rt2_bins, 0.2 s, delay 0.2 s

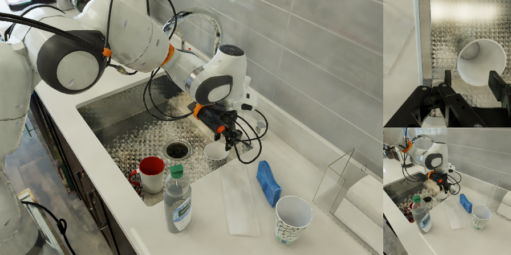R 640 -40 15, 0 0 -100, 6 100 0, 53. Camera 79 -567 798, 46 57 -68, 78 -63 0

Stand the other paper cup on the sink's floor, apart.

0 121 100 152 128 128 128 104
